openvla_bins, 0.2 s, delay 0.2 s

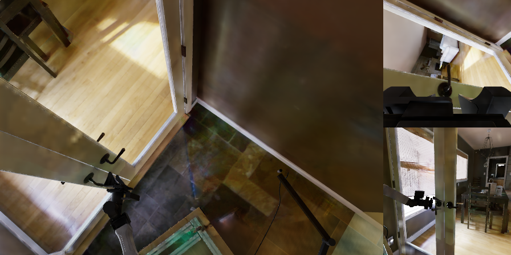R -400 247 1427, 4 -92 40, 32 39 86, 62. Camera 1663, 1 -26 -96

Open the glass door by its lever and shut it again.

done
